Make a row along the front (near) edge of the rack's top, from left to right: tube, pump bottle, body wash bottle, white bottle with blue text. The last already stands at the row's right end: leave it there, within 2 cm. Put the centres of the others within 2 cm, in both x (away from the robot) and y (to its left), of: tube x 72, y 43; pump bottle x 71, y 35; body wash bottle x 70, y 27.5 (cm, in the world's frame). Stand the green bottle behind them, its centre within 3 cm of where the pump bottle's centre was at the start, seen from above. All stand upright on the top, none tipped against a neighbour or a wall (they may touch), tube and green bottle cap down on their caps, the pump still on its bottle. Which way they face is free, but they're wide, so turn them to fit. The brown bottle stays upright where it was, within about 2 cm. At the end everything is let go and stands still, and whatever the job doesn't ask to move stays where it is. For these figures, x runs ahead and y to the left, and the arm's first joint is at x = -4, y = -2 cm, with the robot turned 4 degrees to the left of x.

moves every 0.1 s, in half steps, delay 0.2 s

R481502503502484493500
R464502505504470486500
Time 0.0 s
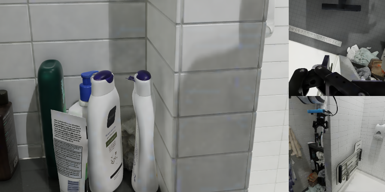C522 R564544365511597479410501456088e609467273

R450504510505456479500
R441502518507448478500
R439500522507446475500
R440498526506446476500
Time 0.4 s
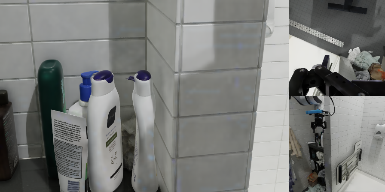C522 R558545364521596483419508442088e607467275

R442496528506446476500
R442494528506446476500
R442494528504446475500
R442494525506446473500
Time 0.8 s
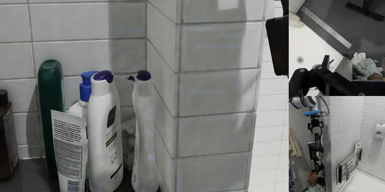C522 R550546365534594493436517425088e603468278

R441494523506446473500
R441492523504446475500
R439492522504446475500
R438492523504446475500
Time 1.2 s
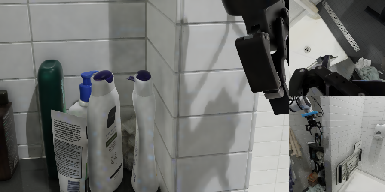C522 R542547367545589507461527412088e598469282

R438492523506448473500
R436492525506448473500
R436494525504446475500
R433494524506446476500
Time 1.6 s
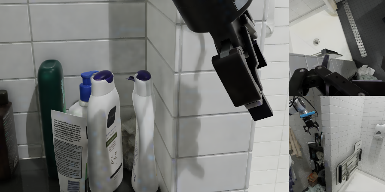C522 R532547369552582525493533406088e593470285

R432494526506446476500
R431494524506446476500
R428494524506446476500
R428496524507446478500
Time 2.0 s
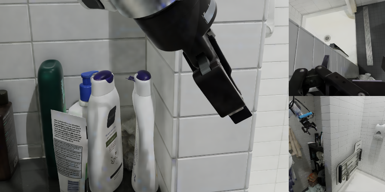C522 R523548371553574541522534409088e589472286

R428496524507446478500
R431498521506446476500
R432500520506444476500
R434500519506444476500
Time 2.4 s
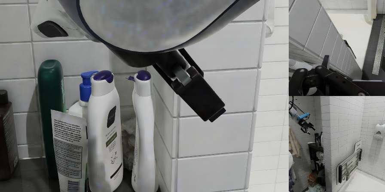C522 R514548373549568554546533417088e587472287

R435500517506444476500
R437500516507444475500
R435500515508446476500
R436500512508446476500
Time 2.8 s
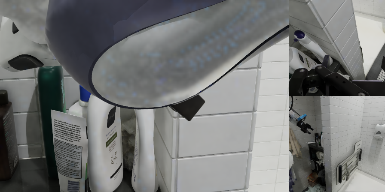C522 R504548375540562568569528434088e585473287

R436500512507446475500
R436500512507444475500
R434500513507444475500
R436500512507444475500
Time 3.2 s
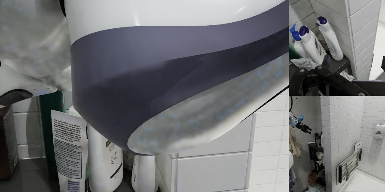C522 R495549376527555579587521456088e585473287

R454498509505460482500
R460498509505464485500
R462496512505466485500
R464498513504466486500
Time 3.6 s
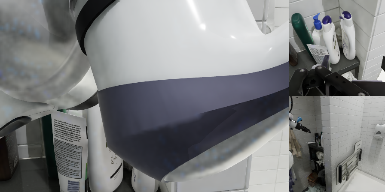C522 R486550377512551585597512479088e585473287

R477498513503474489500
R479498513502478490500
R481496512503480492500
R480496510503480492500
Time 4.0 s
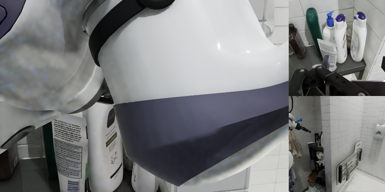C522 R481550378504549587599506492088e585473287

R480496510503480492500
R480498510503478492500
R478498511503478492500
R485498510502484493500
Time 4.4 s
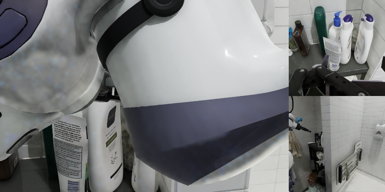C522 R478550378498548588600503501088e585473288

R492498509502490496500
R495498507501494499500
R495498507
R495498507
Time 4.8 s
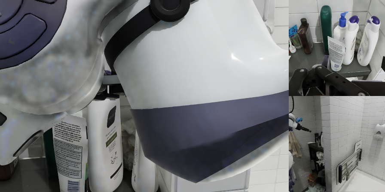C522 R476550378494548588600500507088e585473288

R495498507
R498498507
R500500506
hold
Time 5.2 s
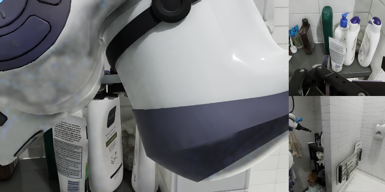C522 R476550379493547588600500508088e585473288

hold
hold
hold
R498512510503494500477
